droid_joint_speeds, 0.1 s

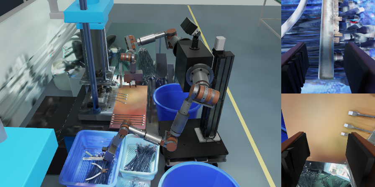R joints -13 84 23 -78 70 118 -12, 383 -131 139, 1 -21 -98, 100 1 0, 39. L joints -107 -80 94 -94 -12 82 -1, 606 431 -53, 44 -13 -89, -29 -96 0, 35. Camera 492 1561 1219, -8 -82 -56, -99 10 0

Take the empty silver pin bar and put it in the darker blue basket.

[0.00, 0.00, 0.00, 0.00, 0.00, 0.00, 0.00, 0.45, -0.07, 0.02, -0.01, -0.14, -0.03, 0.22, -0.04, 0.50]
